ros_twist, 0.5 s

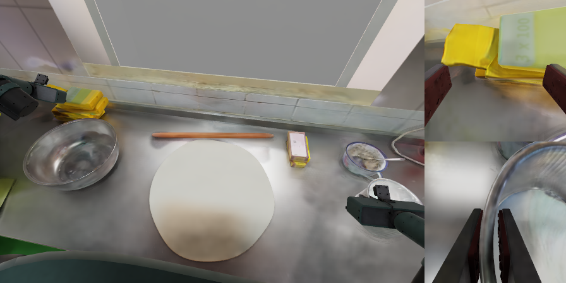R 475 -370 96, 67 -9 -73, 1 -99 14, 8. L 641 705 201, 65 41 -64, 20 -90 -38, 65. Base. Head 10 50. Camera 158 12 648, 63 12 -77, 18 -98 -1

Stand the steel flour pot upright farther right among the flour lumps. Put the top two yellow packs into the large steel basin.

right_twist: {linear: {x: -0.001, y: -0.023, z: -0.053}, angular: {x: -0.01, y: -0.02, z: 0.00}}
right_gripper: {position: 0.034}
left_twist: {linear: {x: 0.060, y: -0.235, z: 0.005}, angular: {x: 1.09, y: 0.52, z: 0.24}}
left_gripper: {position: 0.086}
cmd_vel: {linear: {x: 0.000, y: 0.000}, angular: {z: -0.007}}
head: {pan: 0.00, tilt: 0.00}
